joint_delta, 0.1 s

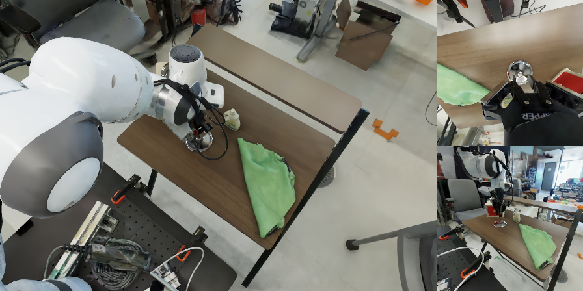R joints -1 31 10 -117 -11 148 23, 583 101 78, -1 0 -100, 9 100 0, 39. Camera 265 -275 915, 35 30 -89, 65 -76 0

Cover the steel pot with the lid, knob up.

R502514500515490505500501
